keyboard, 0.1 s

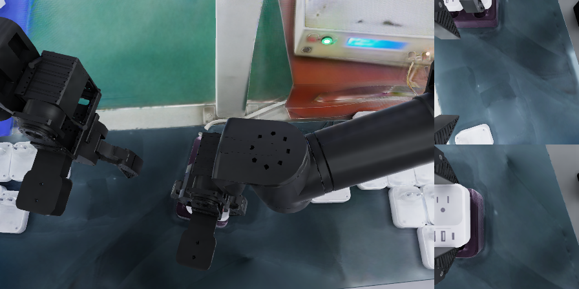R -15 704 116, 0 100 -1, -97 0 24, 82. L -201 605 167, 0 100 0, -97 0 23, 102. Camera 757, 0 95 32, 100 0 0

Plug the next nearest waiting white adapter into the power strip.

R> f1 x41 L> x1
